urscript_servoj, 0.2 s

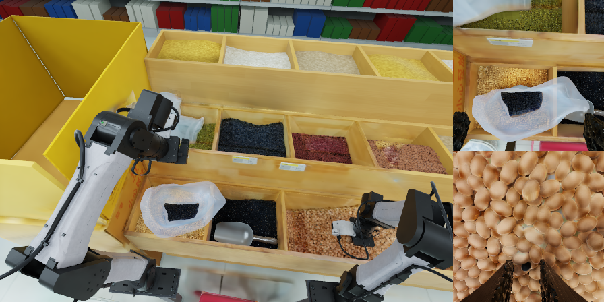R joints -24 101 35 -19 14 -108, 205 -448 133, -3 -26 -97, 99 -13 0, 24. L joints -18 77 100 -84 -7 -15, 275 246 510, 51 -3 -86, -2 -100 3, 94. Camera -97 65 997, 63 3 -78, 7 -100 2
servoj([-0.4110, 1.7593, 0.6064, -0.3298, 0.2394, -1.8788]) # right
rq_move(189) # right
servoj([-0.3060, 1.3397, 1.7526, -1.4589, -0.1138, -0.2683]) # left
rq_move(0) # left

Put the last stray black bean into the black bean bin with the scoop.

servoj([-0.4185, 1.7667, 0.6063, -0.3226, 0.2389, -1.8850]) # right
rq_move(196) # right
